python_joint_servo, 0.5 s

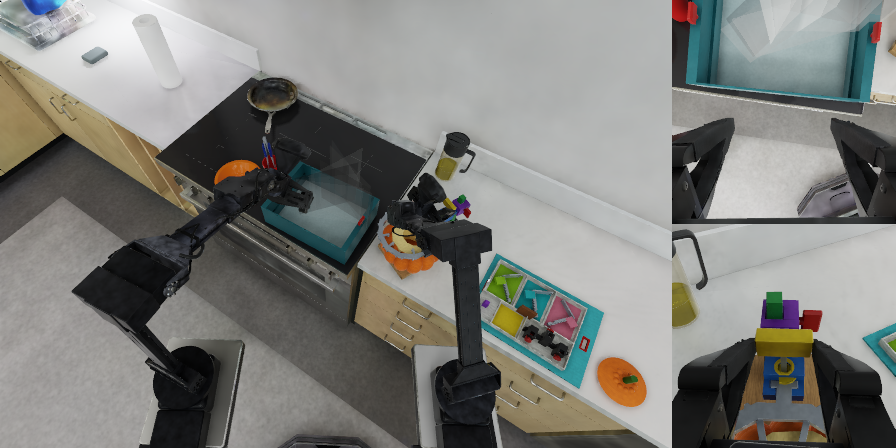R joints 17 42 6 96 -66 -46, 514 -336 188, 45 -81 -38, -87 -49 2, 44. L joints -25 6 13 2 40 -2, 432 108 303, 43 -18 -88, -38 -93 0, 78. Camera -99 -23 1082, 51 2 -86, 5 -100 1
right.servo_j([0.289, 0.735, 0.099, 1.670, -1.160, -0.800])
right.gripper.move(0.044)
left.servo_j([-0.443, 0.112, 0.233, 0.027, 0.706, -0.030])
left.gripper.move(0.078)

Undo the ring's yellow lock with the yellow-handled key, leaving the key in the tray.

right.servo_j([0.197, 0.578, 0.436, 1.148, -0.887, -0.548])
right.gripper.move(0.000)
